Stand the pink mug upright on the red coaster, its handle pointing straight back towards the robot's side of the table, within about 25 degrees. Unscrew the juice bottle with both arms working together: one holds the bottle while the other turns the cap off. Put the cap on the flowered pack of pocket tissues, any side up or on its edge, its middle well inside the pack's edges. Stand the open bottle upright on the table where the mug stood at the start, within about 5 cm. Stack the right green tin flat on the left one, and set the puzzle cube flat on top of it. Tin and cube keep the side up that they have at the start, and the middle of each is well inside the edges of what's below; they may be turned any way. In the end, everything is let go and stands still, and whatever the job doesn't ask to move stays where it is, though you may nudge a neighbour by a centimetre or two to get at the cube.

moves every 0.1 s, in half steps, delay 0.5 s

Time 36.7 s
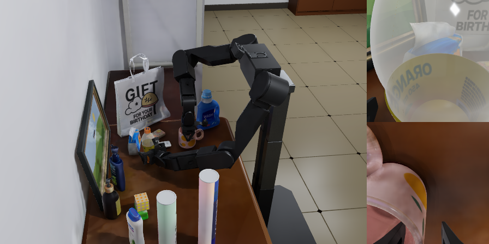C533 R507803667500600500509500400035e497706721 L452801644432515572573502568094e548762578

R499444491497498502514 L507498515503500498460
R501446487497508502500 L510492515503500498460e503502498
R510434489498522501500 L510484512e508504495
R505440478492518503500e504486517 L514482515
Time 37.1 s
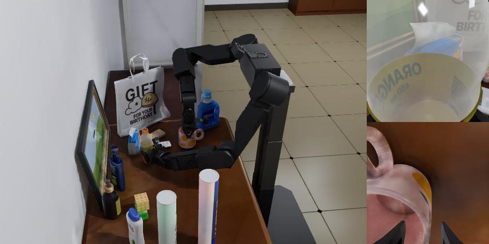C533 R508797669501600502507502400040e497704723 L452801644432515572573502568062e547762578

R514450481494520499500e495466503 L525462505
R503434501507524503500 L540446507
R488436482497526507500 L563448516508498505490
R489450490499520506500 L571464518507498507490
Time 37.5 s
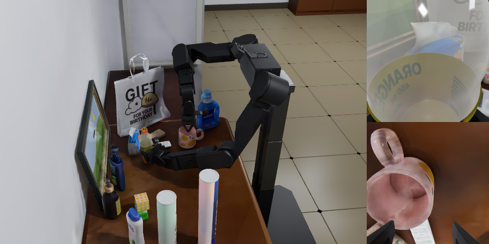C533 R507784669499600504501504400057e497699726 L452801645432516571573501569061e548763578

R500462496502516503500e491438489 L573478517508498505490
R507466496501514502500e492446488 L572486513
R510464493501512502500 L574486514504498502490
R517466489500514500500 L575486516502496503490
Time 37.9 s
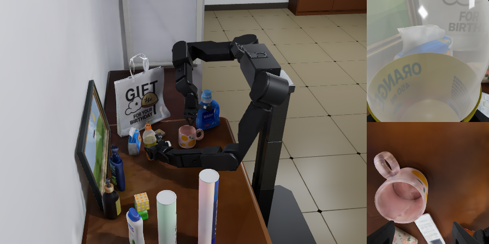C533 R512773665502600500482501402057e498695728 L458797647433518572573501568061e554765577

R517466489501514502500 L576486518
R519464485499516503500 L580488520
R519472485498510501500 L563486516
R524478482497512499500 L562486515504498502490
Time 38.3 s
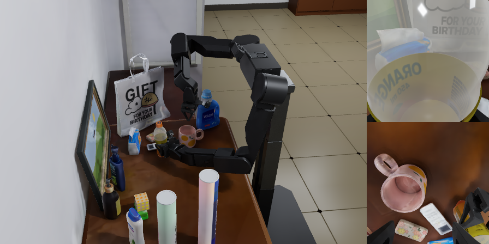C533 R510765664500600500464500407057e496683727 L472795650432516572573500569061e569770577

R528480477497522499500 L566488514
R530488476498520501500 L576488518
R533496477500516500500 L578494521504498500490
R533508477499512498500 L565490515
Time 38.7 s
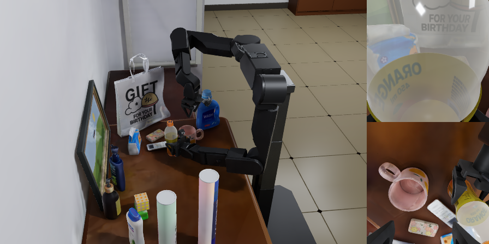C533 R512759662500600501449500414057e496677727 L485795652431516570571501570061e582773577

R533514477496510498500 L557486515
R533520481498506497500 L552484514
R532520484500502496500 L553488511
R525512486 L547498510503498501490
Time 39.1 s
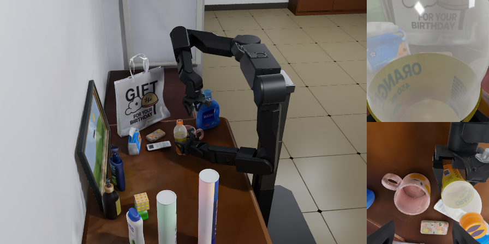C533 R514756659499600501432499427057e496676726 L497796655429516569570501571061e593773578

R521504489498492497500e495492482 L540506510
R518500491496492498500e495486484 L522504508
R513498491497490499500 L519506507
R508494490496492500500 L519510504
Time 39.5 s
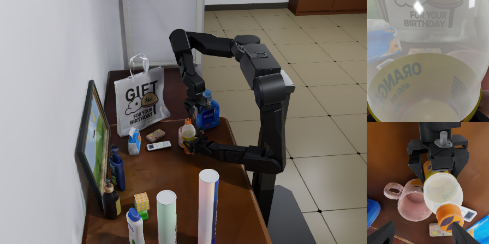C533 R516758657498600501423499437057e495678724 L507796657429516568569501572061e602773578

R508496490497492499500 L523516506
R509496492497494499500 L520518506
R506498494 L515518505
R502498499 L509516503
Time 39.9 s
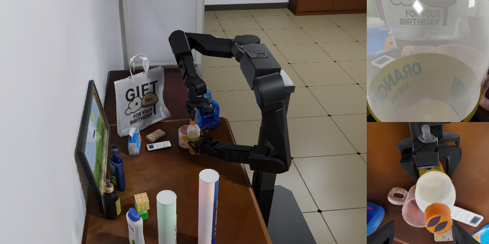C533 R518760656500600501422501438057e494679722 L513797658428515568569502572061e607772579

L509514503
L508510505
L506508506
L506506506
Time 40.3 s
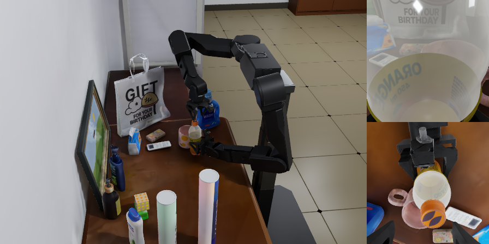C533 R520760656501600501424501436057e494679721 L515799658428515568569501572061e608772579

L506502506
L506500506
L506500506
L504500507
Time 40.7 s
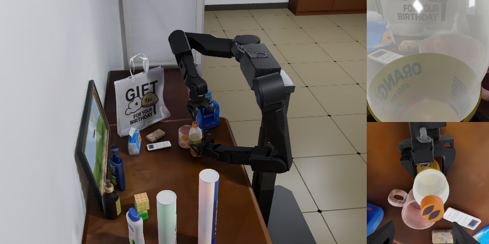C533 R520760656501600500424501435057e494679721 L515801658428515568569501572061e608772579

L503500505
L503500505
L504500502
L504502502
L504502502
L504502502
L504502502
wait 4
R494510502
R489518502
R486540504
R481560507
R494568509504504495500
R500558507505504497500e502560503
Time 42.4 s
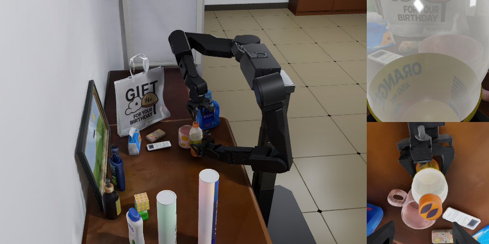C533 R520760655500600500424500435057e494679721 L516801658428514568569501573061e608772579

R500538504e504548507
R503526498500504496500
R497512499499504498495
R494508499500504500495
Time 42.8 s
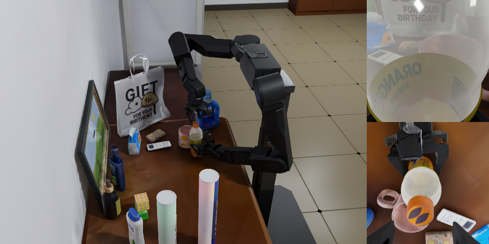C533 R516766655498600498425498434057e494682721 L516801658428514568569501573061e608772579

R494504502
R494504502
R496504500
R496504500
